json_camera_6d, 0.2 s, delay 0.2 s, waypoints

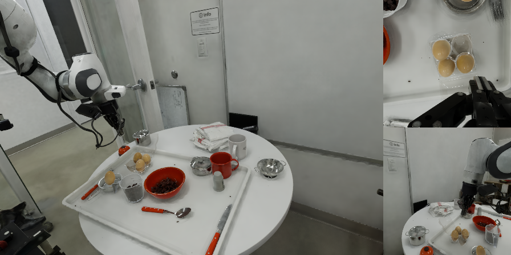R -307 23 916, 20 81 55, -78 -20 59, 0. Camera 585, -13 -89 -43
{"arm": {"position": [-0.307, 0.023, 0.916], "rotation": [-0.592, 0.543, -0.596, -0.781, -0.204, 0.590], "gripper": 0.000}}

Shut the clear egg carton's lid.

{"arm": {"position": [-0.255, -0.010, 0.978], "rotation": [-0.490, 0.611, -0.622, -0.841, -0.143, 0.522], "gripper": 0.000}}
